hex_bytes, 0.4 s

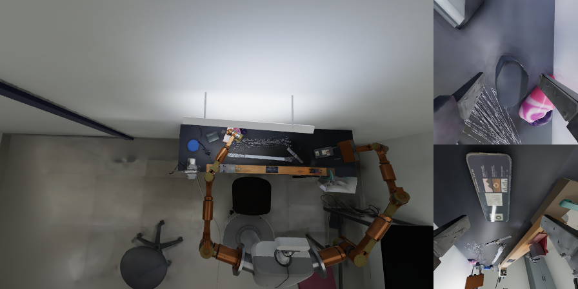R 963 1398 143, -32 94 -7, 18 -2 -98, 84. L 116 1464 311, 2 99 15, 33 -14 93, 59. Camera 1507, 2 99 15, 100 -2 0

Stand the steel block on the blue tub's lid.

8008008008008008000007F180984C8097F87F1BC6
